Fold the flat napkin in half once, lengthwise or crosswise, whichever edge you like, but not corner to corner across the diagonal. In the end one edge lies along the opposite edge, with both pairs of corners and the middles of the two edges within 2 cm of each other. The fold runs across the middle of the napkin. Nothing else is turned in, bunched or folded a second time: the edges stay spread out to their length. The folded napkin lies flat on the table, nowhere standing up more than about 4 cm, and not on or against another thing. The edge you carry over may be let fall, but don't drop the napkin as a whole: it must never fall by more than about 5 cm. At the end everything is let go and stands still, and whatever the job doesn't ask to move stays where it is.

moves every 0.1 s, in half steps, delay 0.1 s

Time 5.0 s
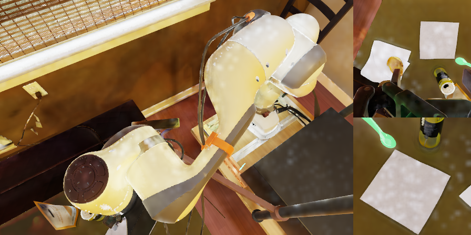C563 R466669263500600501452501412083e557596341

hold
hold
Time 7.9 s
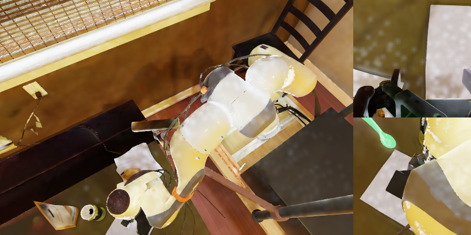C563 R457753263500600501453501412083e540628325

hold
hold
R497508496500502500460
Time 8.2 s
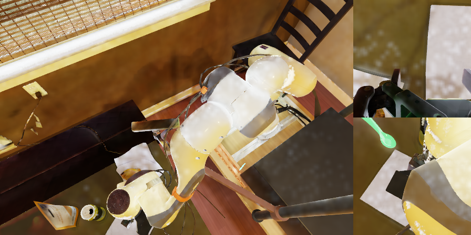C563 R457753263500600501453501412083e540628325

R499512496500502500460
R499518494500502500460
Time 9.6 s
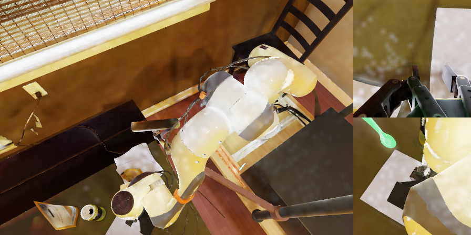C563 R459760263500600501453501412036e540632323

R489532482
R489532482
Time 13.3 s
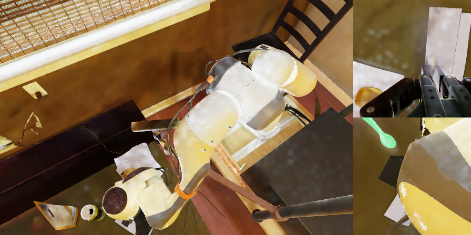C563 R458739261501600500452500412009e543621327

R454524437495502505491
R452540435495502505491
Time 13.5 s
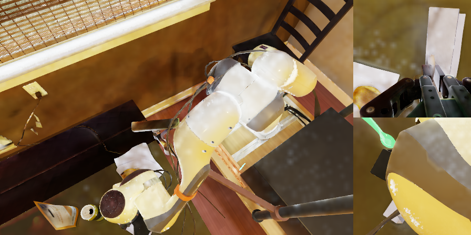C563 R457739258500600499452499412009e542623326

R455536443
R456528447
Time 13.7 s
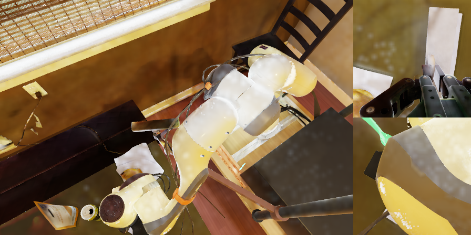C563 R455743255500600499452499412009e541628324

R461516450
R463508454
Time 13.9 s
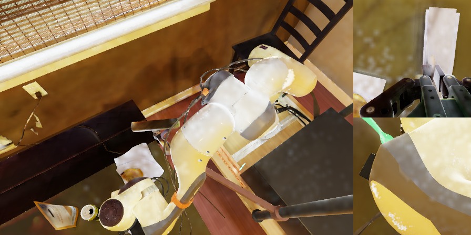C563 R454746253499600499452499412009e540632323

R466504457494502503491
R469504461494502503491
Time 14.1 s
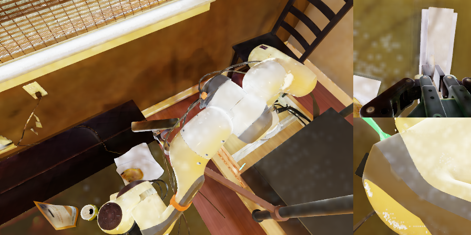C563 R453747251499600498452498412009e539635322

R471504464494502501491
R471504464
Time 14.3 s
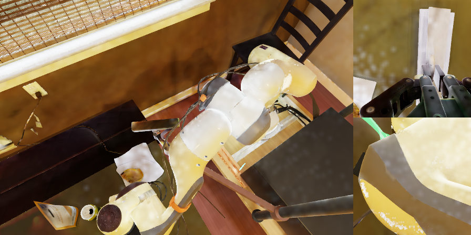C563 R452748250499600498452498412009e539637322

R472504466494502501491
R474502468494504501491
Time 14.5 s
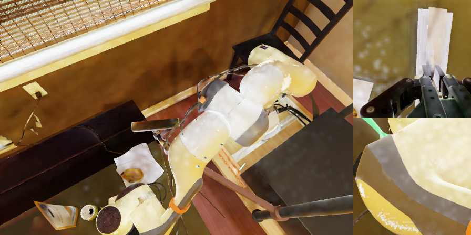C563 R451749248499600498453498412009e538639321

R477498474494504501491
R480494477
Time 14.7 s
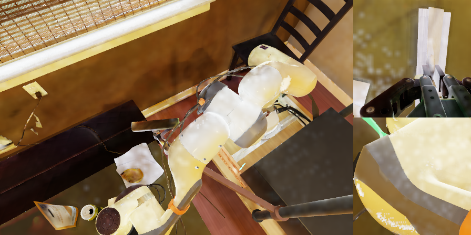C563 R451750248498600498452497412009e538641321

R482490479
R482488481
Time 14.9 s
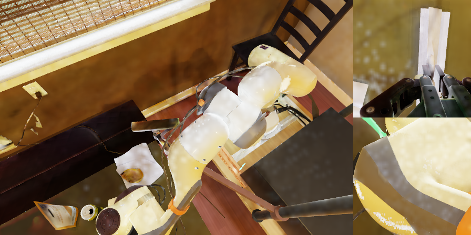C563 R451750247498600498452497412009e538641321

R484488480
R484490480
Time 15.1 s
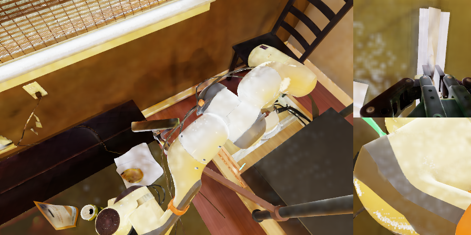C563 R450750247499600498452497413009e537642321

R485488482
R489488484
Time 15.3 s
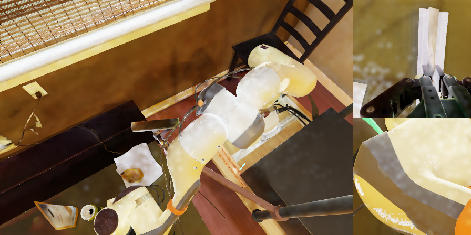C563 R449750247498600497451497413009e537643321

R494490489
R499492492
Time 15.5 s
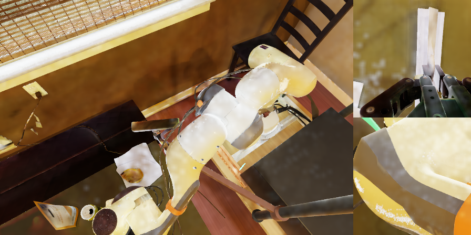C563 R448749246498600496451496413009e537644321

R501496496
hold
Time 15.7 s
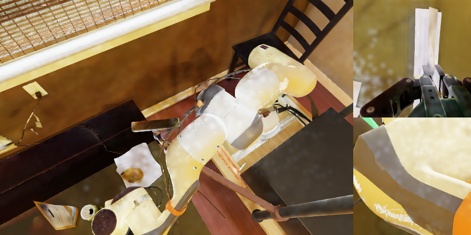C563 R448749245498600496451495413009e537644321

hold
hold
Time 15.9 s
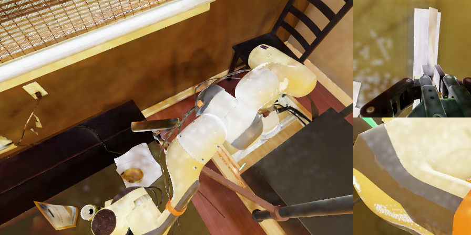C563 R448749245498600496451495413009e537644321

hold
hold
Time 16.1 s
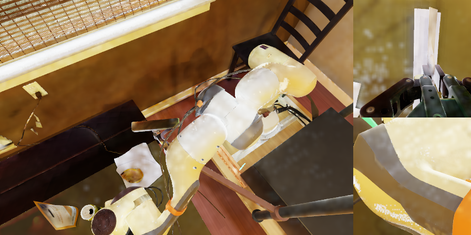C563 R448749245498600495451495413009e537644321

hold
R503488504
R503476506502498500491
R508454513
R511434518504498497491
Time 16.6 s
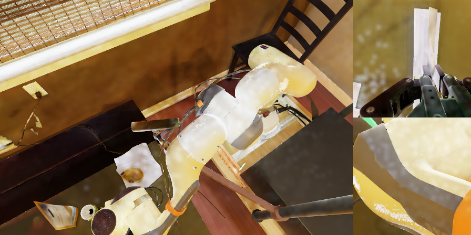C563 R448748245498600495451495413009e537644321

R518420531508498497491
R524416544509498496491
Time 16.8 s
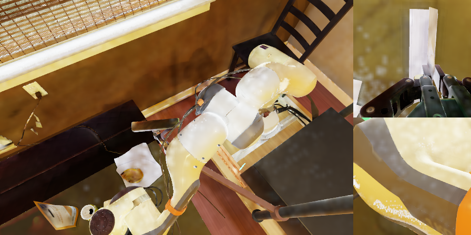C563 R448743245499600495451495413009e537641322

R534432563509498496491
R542448576512498498491
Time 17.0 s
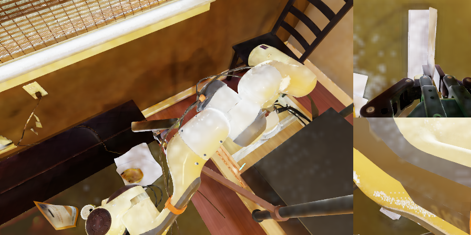C563 R449738246500600496450497413009e538637323

R548476587510498498491
R550496587508496501491
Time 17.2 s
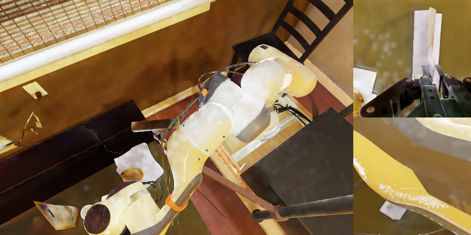C563 R451735251502600498449499414009e539631324

R539502570505494503491
R536510563505494503491
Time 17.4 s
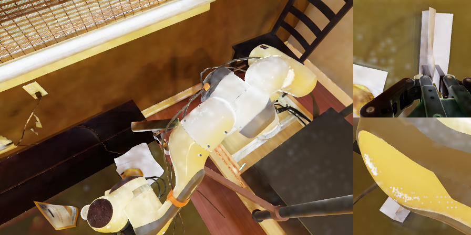C563 R454736255503600499449500414009e540627325

R530510554503494504491
R527510548503494506491
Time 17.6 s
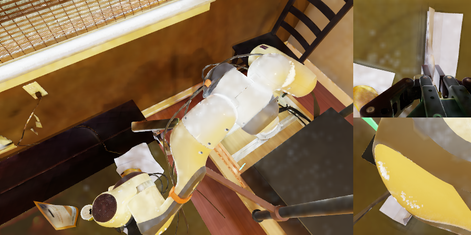C563 R456738258503600500449501414009e541625326

R522508543503494506491
R519500537501492506491
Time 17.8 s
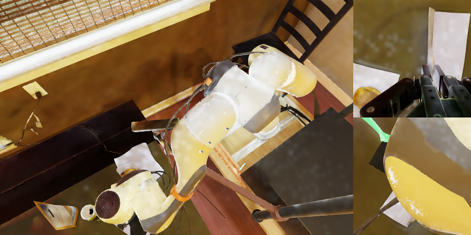C563 R457740260503600500449501414009e541623326

R516498534501492506491
R513496530501492506491
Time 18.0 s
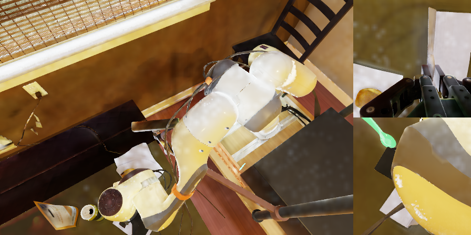C563 R458741261503600500449501414009e542622327

R513498530501494506491
R513498530501494504491
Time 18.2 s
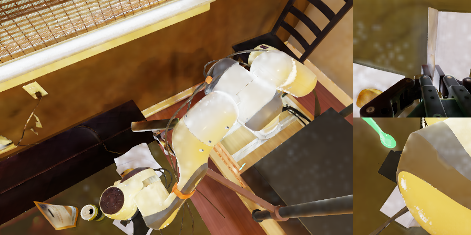C563 R458741262503600500449501414009e542622327

R513498528501494504491
R510494525501494504491
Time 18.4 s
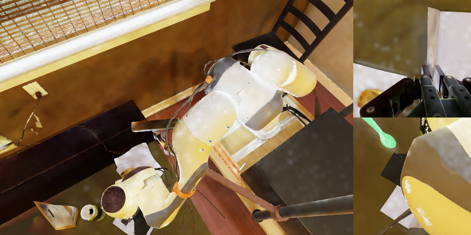C563 R459742263503600500449502414009e542621327

R508492521501494506491
R507488517501494506491
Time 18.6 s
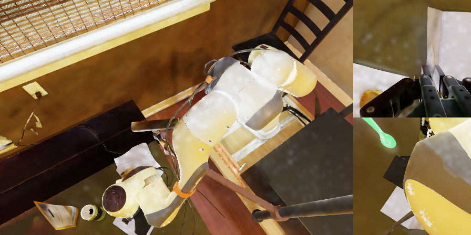C563 R459743264503600500449502414009e542621327

R507488517501494506491
R507488517501494504491
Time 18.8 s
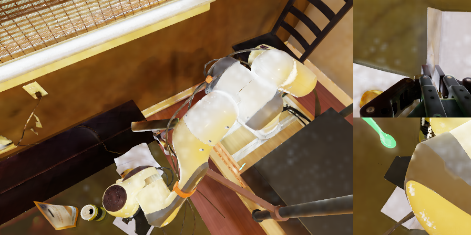C563 R459743264503600500449502414009e542621327

R507488515501494504491
R509490517501494504491
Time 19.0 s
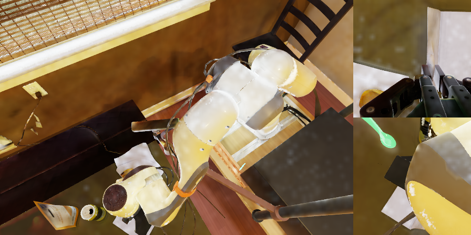C563 R459742264502600500450501414009e543620327

R511496514
R510502512
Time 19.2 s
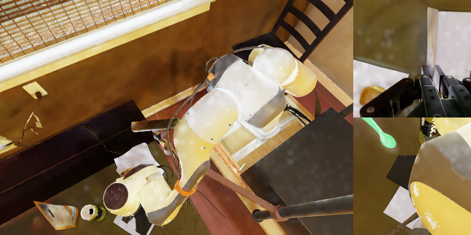C563 R459740265501600499451500413009e544618328

R506506509
R501506504
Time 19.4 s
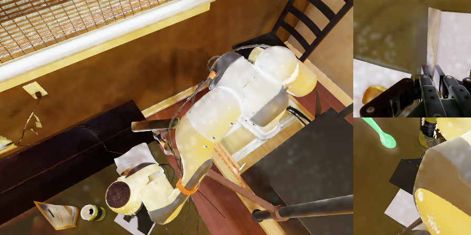C563 R461741266501600500451500413009e544617328

R496504501
R494502499
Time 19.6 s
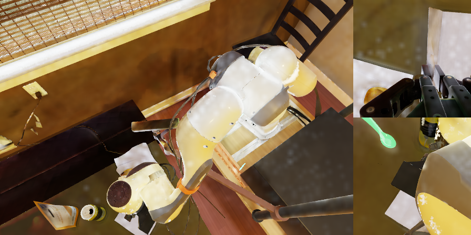C563 R461741266501600500451500413009e544617328

R493502497
R493502497
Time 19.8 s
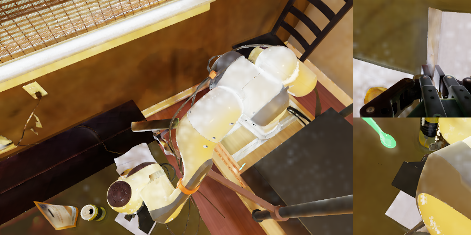C563 R461741266501600500451501413009e544617328

R493502497
R495502497
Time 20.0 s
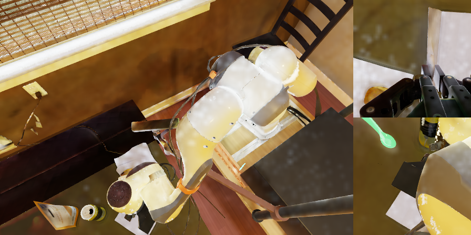C563 R461741266500600500452500412009e544617328

R495502497
R495502497
R495502497
R495502497
R495502497
R495502497
R498504498
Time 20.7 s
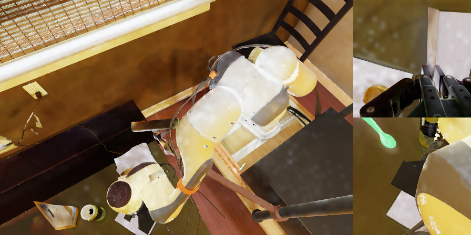C563 R460740266500600500452500412009e544617328

R498504498
R500504500
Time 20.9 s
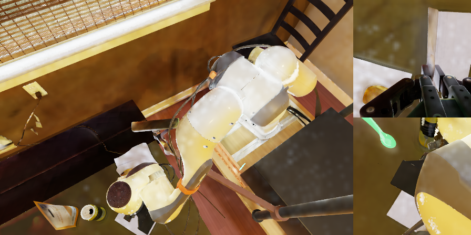C563 R460741266500600500452500412009e544618328

hold
hold
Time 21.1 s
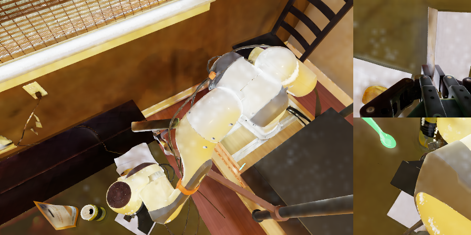C563 R460741266500600500452500412009e544618328

hold
hold
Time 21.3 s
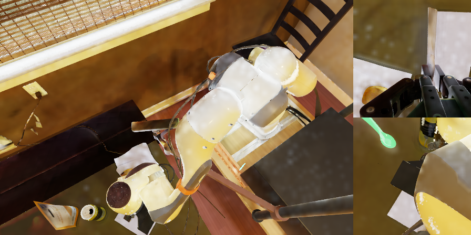C563 R460741266500600500452500412009e544618328

hold
R499500496
R496502491
R493506481
R489510473
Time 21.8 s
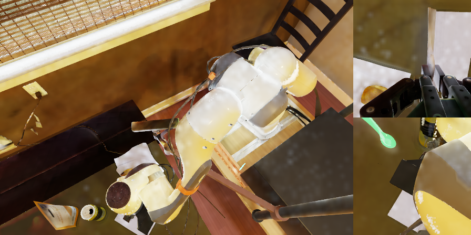C563 R459741265500600500452500412009e544619328

R486516466
R483520464
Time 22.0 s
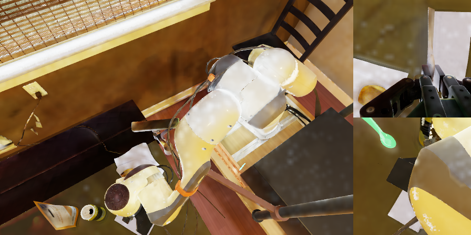C563 R458742263500600500452500412009e543621327

R485526464
R486532468
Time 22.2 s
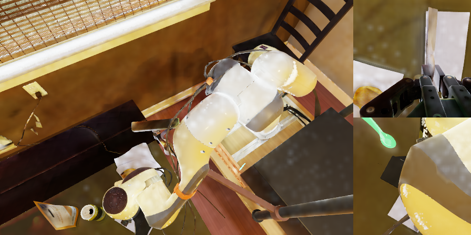C563 R457743261500600500452500412009e542623326

R489536472
R491538473
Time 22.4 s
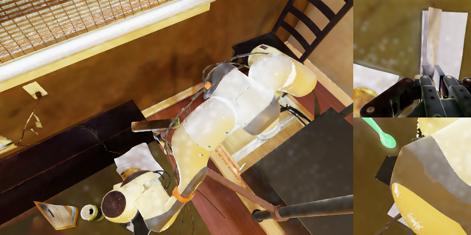C563 R456745259500600500452500412009e541627325

R489534472
R488528470
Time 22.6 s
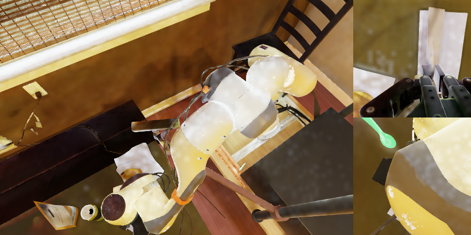C563 R455748258500600500452500412009e540630324

R491518475
R491510475
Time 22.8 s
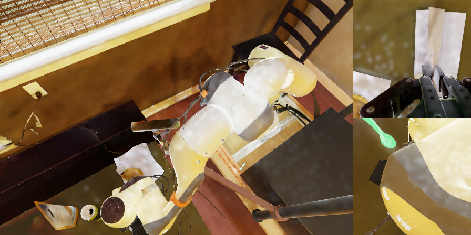C563 R454750256500600501452500412009e539633323

R492504477
R491502475
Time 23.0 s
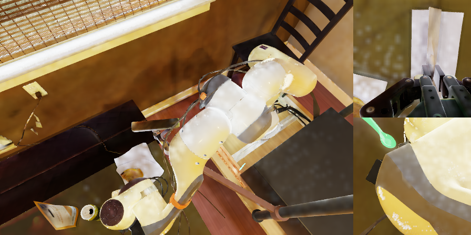C563 R453751255500600501452500412009e539635322

R494502477
R494502477
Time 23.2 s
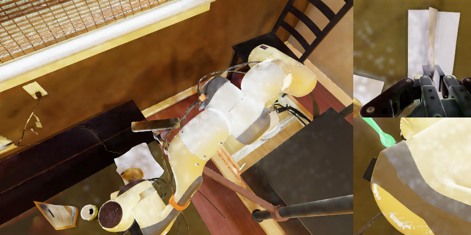C563 R453751254500600501452500412009e539636322

R492504479
R495502481
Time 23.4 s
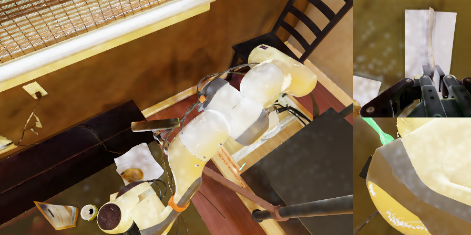C563 R452751253500600501452500412009e538638322

R495502485
R498502490
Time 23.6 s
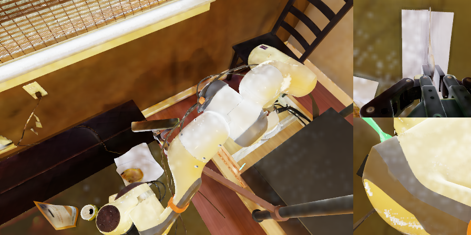C563 R452751252500600500452500412009e538639322

R501502494
R503502495
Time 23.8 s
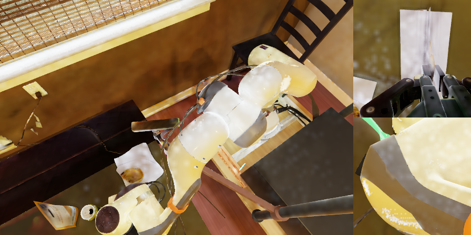C563 R451751251500600500452500412009e538640321

R505500495
R503500495
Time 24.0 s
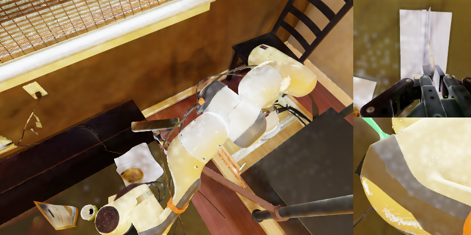C563 R451751251500600500452500413009e538640321

R503500495
hold
